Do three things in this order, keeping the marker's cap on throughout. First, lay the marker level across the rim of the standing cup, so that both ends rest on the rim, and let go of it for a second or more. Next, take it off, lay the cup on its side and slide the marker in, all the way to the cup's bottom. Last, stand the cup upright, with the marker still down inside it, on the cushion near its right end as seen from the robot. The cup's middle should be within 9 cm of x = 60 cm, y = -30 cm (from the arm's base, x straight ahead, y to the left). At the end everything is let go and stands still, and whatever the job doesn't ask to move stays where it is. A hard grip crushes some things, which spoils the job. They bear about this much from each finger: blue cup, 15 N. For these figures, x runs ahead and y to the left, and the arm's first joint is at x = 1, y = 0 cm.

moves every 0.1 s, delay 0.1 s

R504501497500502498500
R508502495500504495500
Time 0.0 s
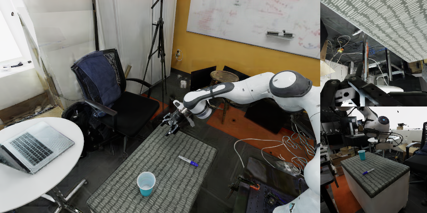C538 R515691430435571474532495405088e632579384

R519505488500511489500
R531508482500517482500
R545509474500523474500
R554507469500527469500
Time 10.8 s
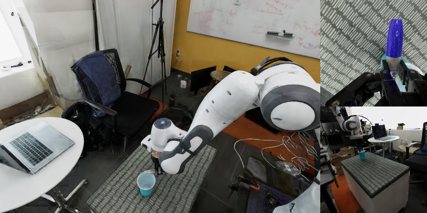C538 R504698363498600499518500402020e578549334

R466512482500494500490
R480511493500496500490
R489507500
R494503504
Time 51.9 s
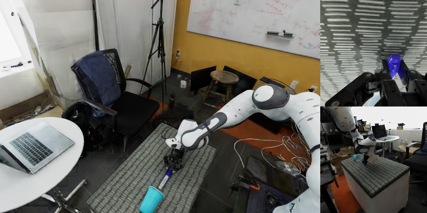C538 R528731383472584454585500447021e623593385

R489486480
R485491474500497499490
R481497465501497499490
R477501461
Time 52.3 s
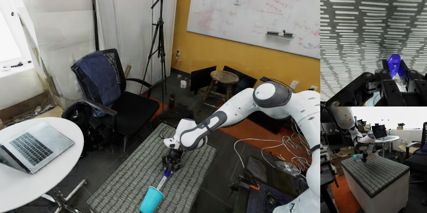C538 R524727378472584453586500448021e621590384

R476503457
R477504457
R481506460
R483507463
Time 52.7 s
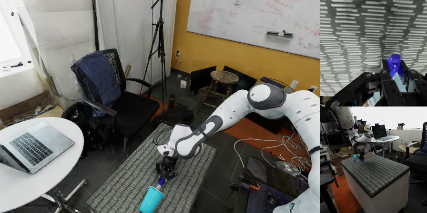C538 R515727365472583452586500450021e614590382

R488508470
R491508476
R494508483
R496508488
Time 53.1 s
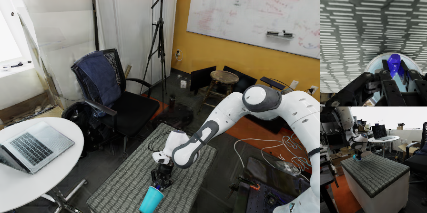C538 R509727354473584452587500450021e608590380

R497507491
R498507492
R499507494
R500507496
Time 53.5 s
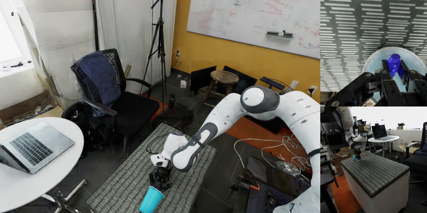C538 R508727351473584453587500450021e605590379

R502507498
R502507500
R503507500
R503507501
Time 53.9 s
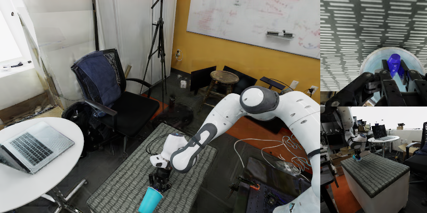C538 R507727350473584453587500450021e604590379

R503507500
R502506500
R501504500
hold
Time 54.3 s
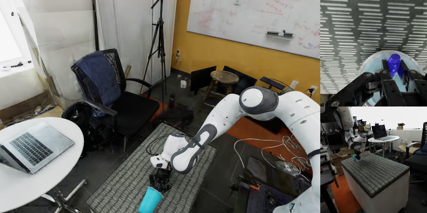C538 R508729350473584453587500450021e604591379

hold
hold
hold
R499500501500500500514
R499500501500500500511
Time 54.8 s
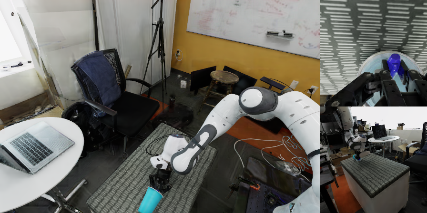C538 R508729350473585454587500450021e603591378

R499500501500500500511
hold
hold
hold
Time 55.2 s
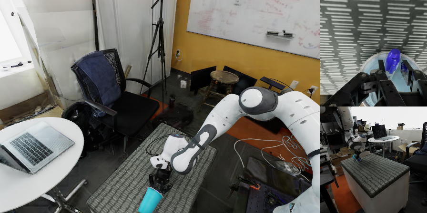C538 R508729350473585454587500450031e603591378

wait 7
R501499501
R502497503
R505493507
R507488511
R510476514500500499500
R513463516501500498500
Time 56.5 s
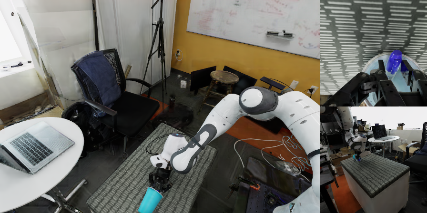C538 R508728353473585455586501449031e604589378

R512445510504499496500
R513430503506499494500
R507430487511498490500
R503434473516498487500
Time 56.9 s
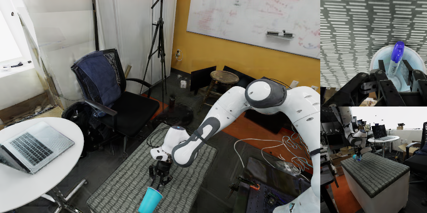C538 R507717357472587459585502448031e604580377

R497457461518498485500
R493476455520498485500
R495493465517499489500
R498503477513500493500
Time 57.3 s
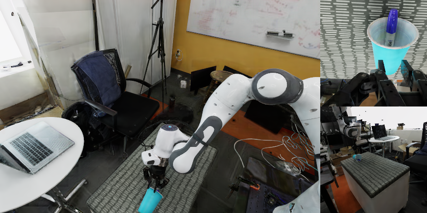C538 R502705345484594471586499450031e593562364

R504505494508500496500
R508505507504501498500
R509503513
R507501512
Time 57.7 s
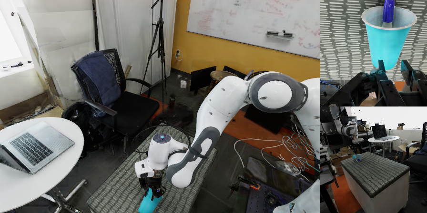C538 R500706339489597478587499450031e585558354

R506500508
R505499505
R504499503
R504499501
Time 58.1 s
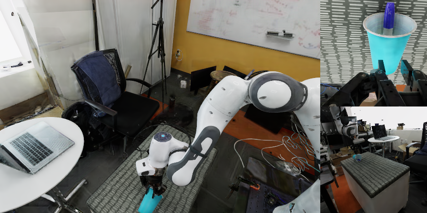C538 R501706341489597479586499449031e585559355

R503499499
R503499498
R502499498
R502498499
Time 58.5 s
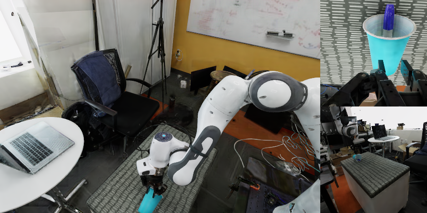C538 R502707341489597480586499449031e586558355

hold
hold
hold
hold
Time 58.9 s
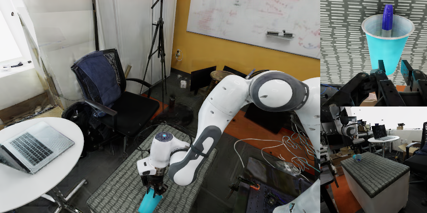C538 R502706341489597480586499449031e586558355

hold
hold
R499501499500500500540
R499501499500500500540
R499501499500500500540
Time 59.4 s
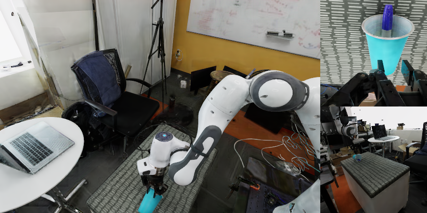C538 R502706341489597480586499449038e586558355

R499501499500500500540
R499501499500500500536
R499501499500500500527
R499501499500500500517
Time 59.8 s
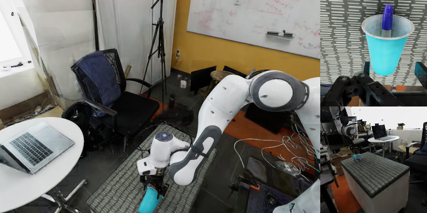C538 R502706341489597480586499449075e586558355

R499501499500500500508
hold
hold
hold
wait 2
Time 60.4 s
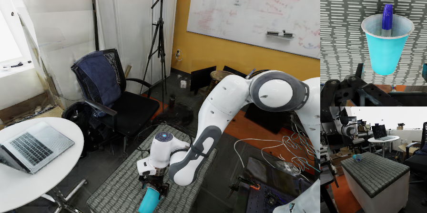C538 R502706341489597480586499449088e586558354

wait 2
R499504500
R498507500500499500500
R497515498
R495524497500498501500
R492532496
R490538495
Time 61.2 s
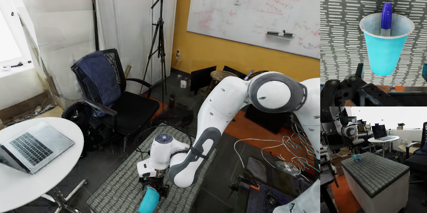C538 R502709339489597480587499450088e584560354

R489538496
R489536497
R490532499
R491528500
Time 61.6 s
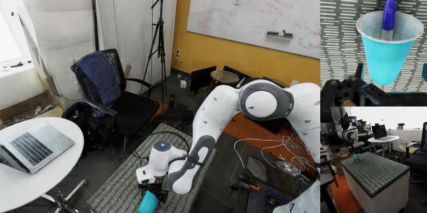C538 R501717337489597479587499451088e580566354

R492526501
R493525501
R494523501
R494522500
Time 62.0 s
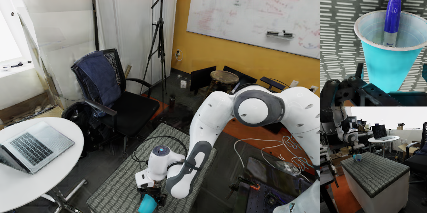C538 R500723336489597479587499451088e578572354

R495519501
R495515502
R495511503
R496508504
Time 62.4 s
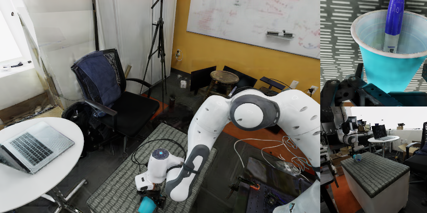C538 R500727335489597479587499451088e576575353

R496506504
R497506504
R497506504
R497505503
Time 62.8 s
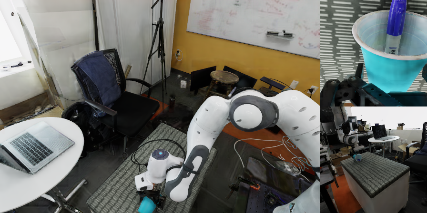C538 R500728336489597479587500451088e576576353

R498504501
R499503500
R499501500
hold
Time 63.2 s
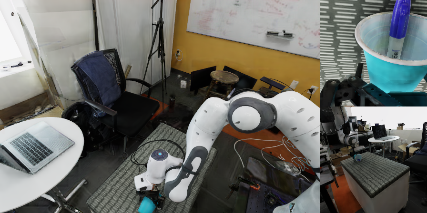C538 R499729336489597480587500451088e575577353

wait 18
R501499499
hold
hold
hold
hold
hold
hold
hold
hold
R500499500500500500486
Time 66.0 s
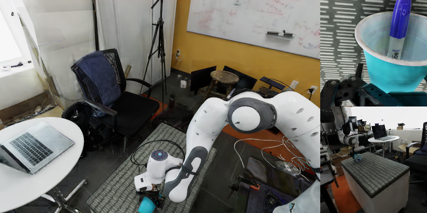C538 R499729336489597480587500451088e575577353

R500499500500500500486
R500500500500500500489
hold
hold
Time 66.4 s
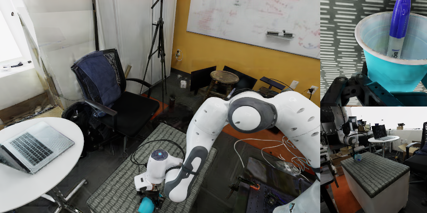C538 R499729336489597480587500451075e575577353

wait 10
R499499500
R499497500
R499493500
R499488500
R500484500
R501481499
R502482498
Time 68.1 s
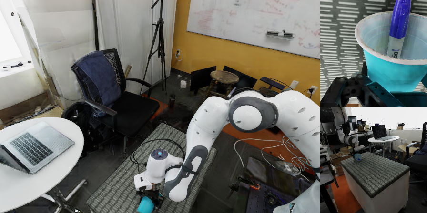C538 R498727336488597480587501451075e576575353

R504485498
R505489498
R505493498
R505495498
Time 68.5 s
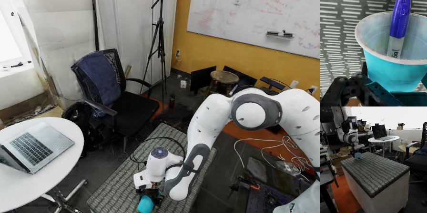C538 R498724336487597481587501451075e576573353

R504495498
R503496499
R503496499
R502498500
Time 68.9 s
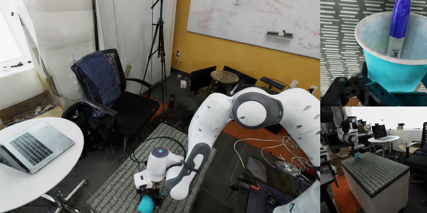C538 R499724336488597480587501451075e577572353

hold
hold
hold
hold
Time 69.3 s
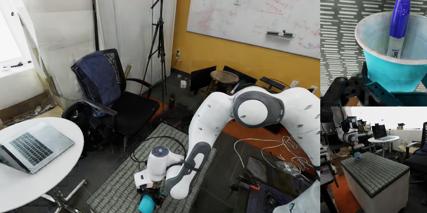C538 R499723336489597480587500451075e577572353

hold
R501500505502499499500
R504499511504499498500
R511496526508498496500
R517494540513498494500
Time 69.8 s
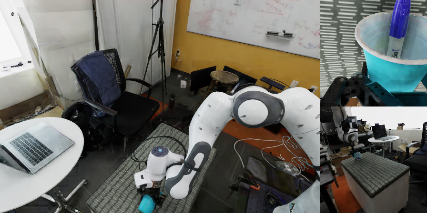C538 R500723337490597480587499451075e577571353

R524492556519497491500
R529489565523496489500
R531487569525496489500
R531485569525496489500
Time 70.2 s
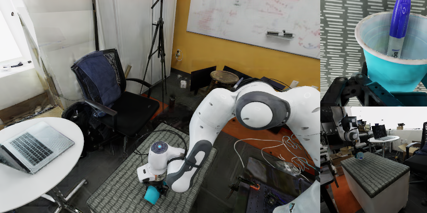C538 R507722352499600495588499453075e576566348

R532488570525496489500
R532490570525496490500
R532495570526496490500
R531498569526496490500
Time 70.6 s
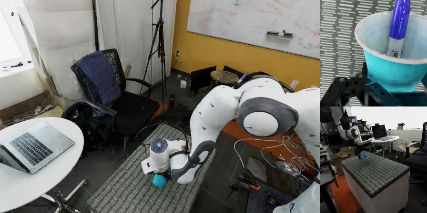C538 R518718375511597521590499456075e573561340

R530500569526496491500
R528502569526496491500
R527506570526496491500
R525509571526495491500
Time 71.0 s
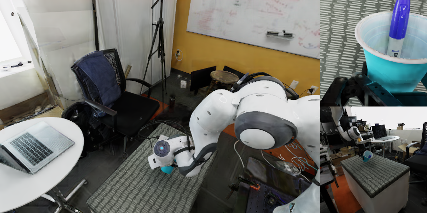C538 R529716393520589540590500457075e570562334

R521510573527494491500
R519510574527493490500
R518510575528493490500
R516510575528493490500
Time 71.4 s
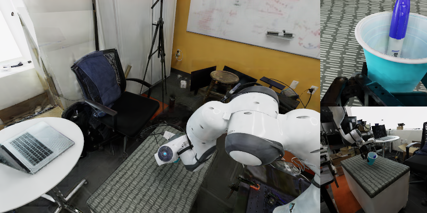C538 R540716412528575560591500458075e565571329

R515510576528492491500
R514510576527491491500
R511511570525491491500
R508512564523491492500
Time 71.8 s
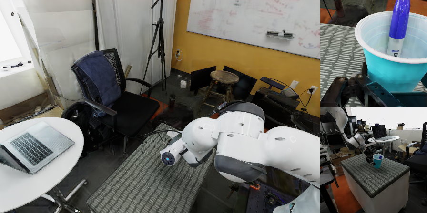C538 R551716433534555576591500459075e561585327

R500516549518491494500
R493518537514491495500
R487520523509492497500
R484520515506493499500
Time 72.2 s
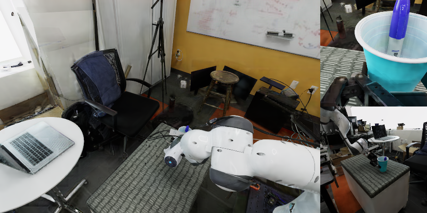C538 R557718446536540584592500461075e560598328

R484517510504494500500
R486514508503494500500e505515510
R488511507502495500500e504511510
R489510506501495500500
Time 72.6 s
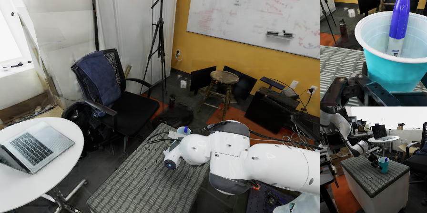C538 R556721447534537586593500463075e561603328

R489510505500496501500
R489509503500496501500
R489510502500496501500
R491509501500497500500
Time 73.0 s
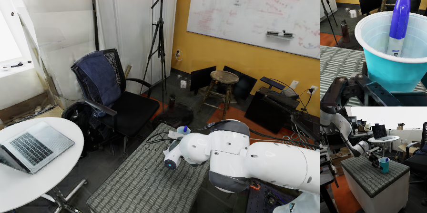C538 R555722448533537587593500464075e561603330

R495507501
R498505502
R499502501
hold
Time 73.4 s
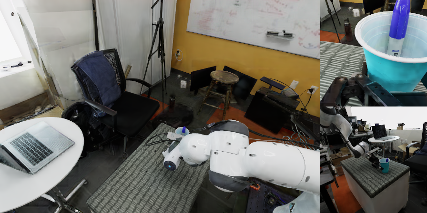C538 R553724449531537588594500466075e562605331

hold
hold
hold
hold
R501499500500500500513
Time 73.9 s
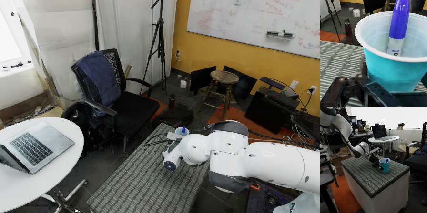C538 R553724449531537588594500467075e562605331

R501499500500500500513
R501499500500500500511
hold
hold
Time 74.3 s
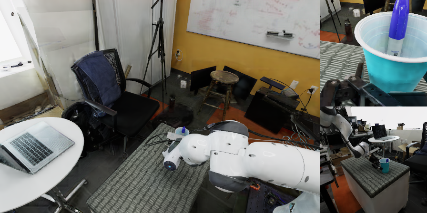C538 R553724449531537588594500467088e562605331

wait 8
R499499497
R498498496
R497496491
R495495487
R493490480
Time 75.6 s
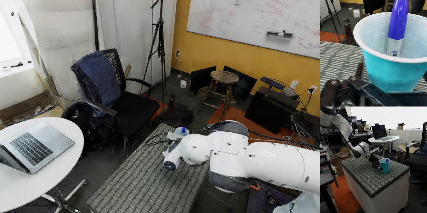C538 R553724449531536588594500467088e561605330

R492486475
R490479467e493469482
R490474461e493463478
R490471457
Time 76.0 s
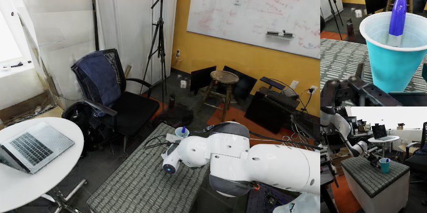C538 R550721443530536588595500468088e560602326

R490470455
R494474462
R497479469
R502486480
